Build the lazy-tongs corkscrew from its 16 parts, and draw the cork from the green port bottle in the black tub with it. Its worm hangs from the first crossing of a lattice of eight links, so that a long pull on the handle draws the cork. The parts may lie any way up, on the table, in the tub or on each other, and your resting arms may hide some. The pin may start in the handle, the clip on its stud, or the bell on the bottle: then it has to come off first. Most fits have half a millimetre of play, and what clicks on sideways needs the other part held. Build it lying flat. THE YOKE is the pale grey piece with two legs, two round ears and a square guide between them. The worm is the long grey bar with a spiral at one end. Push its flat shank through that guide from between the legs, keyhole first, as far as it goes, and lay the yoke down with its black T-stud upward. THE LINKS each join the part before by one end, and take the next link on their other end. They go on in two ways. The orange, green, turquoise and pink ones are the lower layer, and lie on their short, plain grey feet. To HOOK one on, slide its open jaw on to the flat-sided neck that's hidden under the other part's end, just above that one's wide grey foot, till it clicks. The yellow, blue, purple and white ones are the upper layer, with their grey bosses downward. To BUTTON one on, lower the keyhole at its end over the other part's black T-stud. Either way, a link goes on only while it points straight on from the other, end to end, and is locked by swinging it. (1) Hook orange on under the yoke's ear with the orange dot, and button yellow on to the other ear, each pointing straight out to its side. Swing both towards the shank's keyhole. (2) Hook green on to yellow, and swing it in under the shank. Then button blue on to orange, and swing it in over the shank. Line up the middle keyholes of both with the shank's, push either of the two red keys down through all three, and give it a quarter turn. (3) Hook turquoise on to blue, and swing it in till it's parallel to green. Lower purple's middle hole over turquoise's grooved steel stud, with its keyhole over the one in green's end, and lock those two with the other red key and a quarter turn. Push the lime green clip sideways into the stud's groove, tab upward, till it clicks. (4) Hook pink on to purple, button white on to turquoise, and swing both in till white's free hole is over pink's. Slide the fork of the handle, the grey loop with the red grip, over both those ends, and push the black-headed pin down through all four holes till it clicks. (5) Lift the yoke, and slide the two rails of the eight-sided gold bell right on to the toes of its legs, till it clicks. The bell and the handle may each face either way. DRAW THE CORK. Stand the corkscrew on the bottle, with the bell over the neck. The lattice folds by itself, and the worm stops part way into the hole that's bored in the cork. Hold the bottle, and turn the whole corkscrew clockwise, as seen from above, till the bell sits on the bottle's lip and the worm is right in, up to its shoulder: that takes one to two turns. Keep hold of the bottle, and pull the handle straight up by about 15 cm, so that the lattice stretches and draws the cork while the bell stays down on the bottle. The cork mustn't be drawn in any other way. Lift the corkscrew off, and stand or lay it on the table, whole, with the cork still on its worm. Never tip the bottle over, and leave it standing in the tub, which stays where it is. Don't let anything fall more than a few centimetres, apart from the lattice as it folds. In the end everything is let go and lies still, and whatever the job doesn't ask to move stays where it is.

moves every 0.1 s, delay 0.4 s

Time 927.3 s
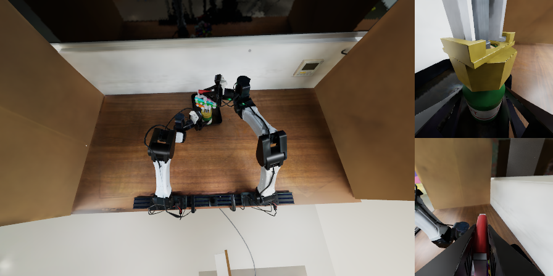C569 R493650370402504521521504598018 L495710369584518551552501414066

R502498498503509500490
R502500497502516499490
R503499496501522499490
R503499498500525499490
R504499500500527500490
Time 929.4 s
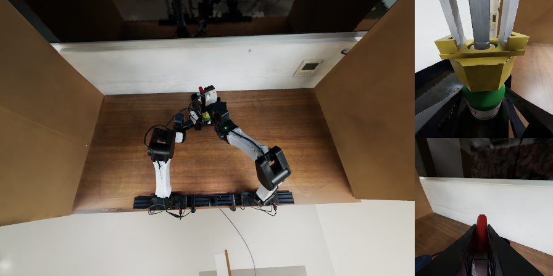C569 R491649371465502594594499535018 L495710369584518551551501414066

R513502500499518501490
R512502500499512501490
R510502500499508501490
R507502500499505501490
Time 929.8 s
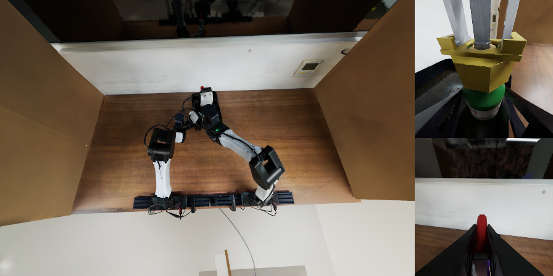C569 R492649371491502600600500509018 L495710369584518551551501414066

R505502500499504500490
R505502500499504500490
R504502500499503500490
R503502499
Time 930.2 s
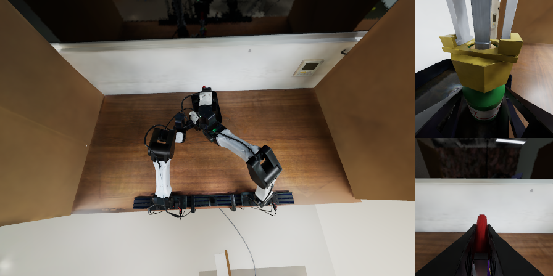C569 R494649371500502600600501500018 L495710369584518551552501414066

R502502500
hold
hold
hold
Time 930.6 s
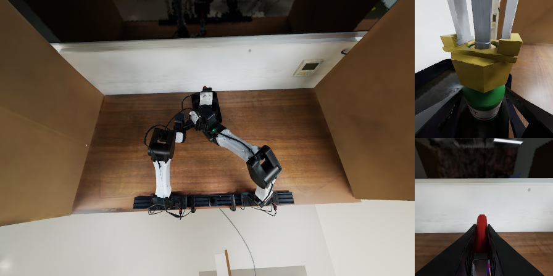C569 R495649371503502600600501497018 L495710369584518551552501414066

R500494500
R500486500
R501479499
R501472499
R502466498503500502490
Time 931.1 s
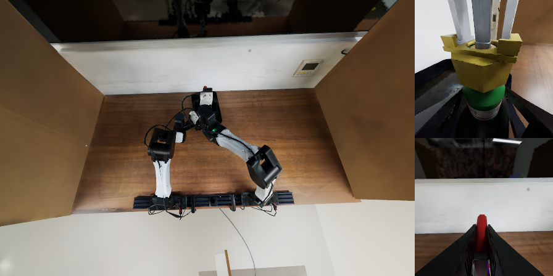C569 R495649371504503600600501496018 L495710369584518551552501414066

R502459497504500503490
R502454497505499504490
R503449497506499505490
R504446496507499506490
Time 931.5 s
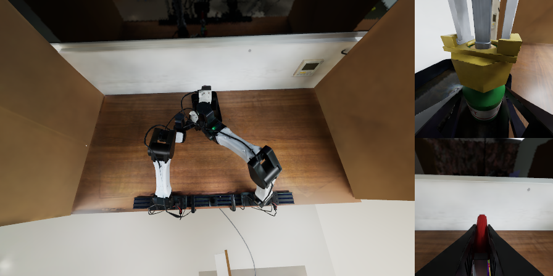C569 R495648372504507600600497496018 L495710369584518551552501414066

R504442496508499507490
R505440495508499507490
R505438495508499507490
R506436495509499508490
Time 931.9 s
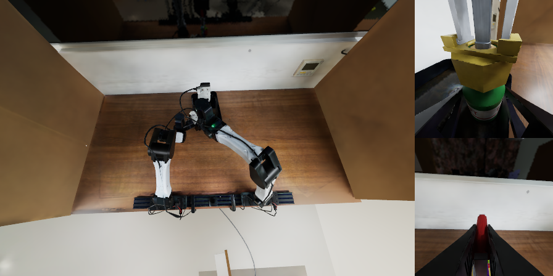C569 R494645372505510599600495496018 L495710369584518551552501414066

R506430495511499509490
R506425495512499510490
R507426494513499511490
R508426493514499512490
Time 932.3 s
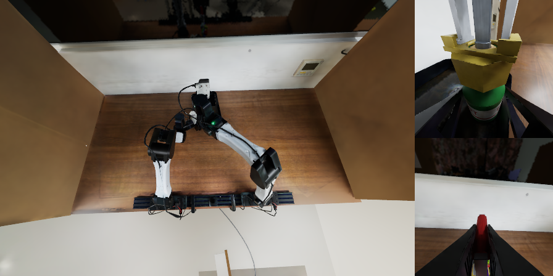C569 R494641372505513599600492496018 L495710369584518551552501414066

R509427492515499513490
R509427492515499513490
R509427492515499513490
R509428492515499513490
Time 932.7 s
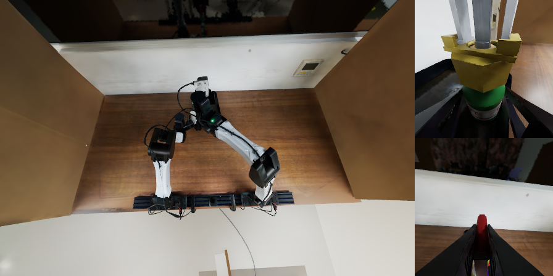C569 R493640373505516599599489497018 L495710369584518551552501414066

R509423492514499512490
R509429492513499511490
R509434491511499509490
R508450491506499505490
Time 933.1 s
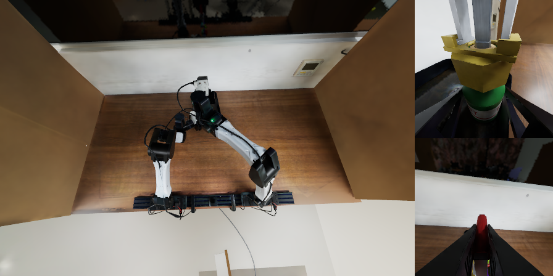C569 R493639373505516599599489497018 L495710369584518551552501414066

R507457492505499504490
R507463493506499505490
R505487495
R497518502496499495490
